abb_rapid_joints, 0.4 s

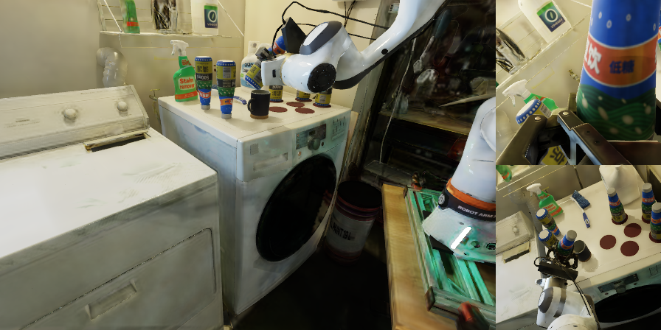R joints -7 -2 9 -131 -119 121 -5, 651 -140 214, 68 -73 -1, -58 -53 -62, 66. Camera 330 718 308, 35 -80 -49, -91 -42 4
MoveAbsJ [-6.7,-2.3,8.6,-130.7,-118.9,121.4,-4.8], vmax, fine, tool0;
g_MoveTo 66.1;

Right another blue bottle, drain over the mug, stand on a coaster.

MoveAbsJ [-8.8,-6.4,7.6,-134.8,-120.1,122.4,-40.3], vmax, fine, tool0;
g_MoveTo 25.9;
